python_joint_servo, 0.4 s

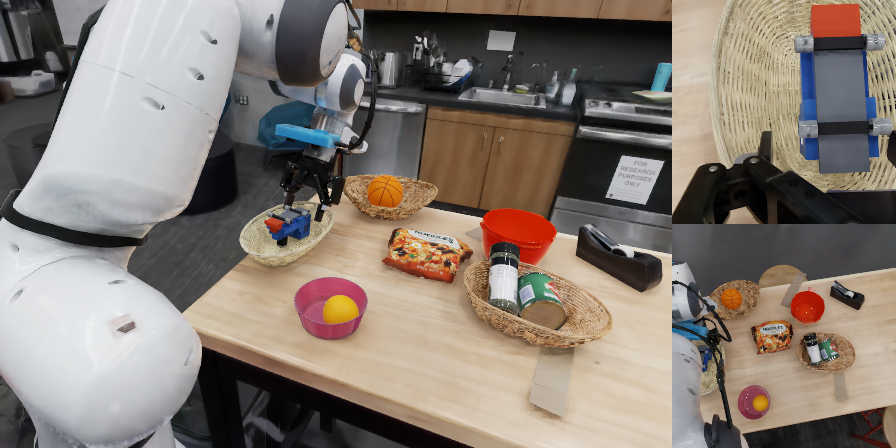R joints -3 33 21 -89 -1 93 20, 530 172 57, -52 2 -85, 2 100 1, 82. Camera -99 -320 482, 73 47 -49, 55 -84 2
arm.servo_j([-0.048, 0.579, 0.366, -1.555, -0.024, 1.618, 0.343])
arm.gripper.move(0.082)

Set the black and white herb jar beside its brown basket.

arm.servo_j([-0.036, 0.563, 0.355, -1.554, -0.020, 1.607, 0.348])
